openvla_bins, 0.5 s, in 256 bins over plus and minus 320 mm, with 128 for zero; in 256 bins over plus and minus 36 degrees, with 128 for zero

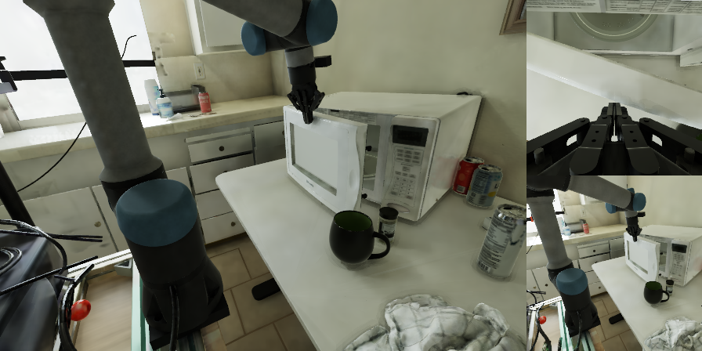R 138 -179 758, 22 83 51, 65 26 -71, 1. Camera 469, -9 -90 -42

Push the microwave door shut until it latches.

139 128 126 128 129 131 0
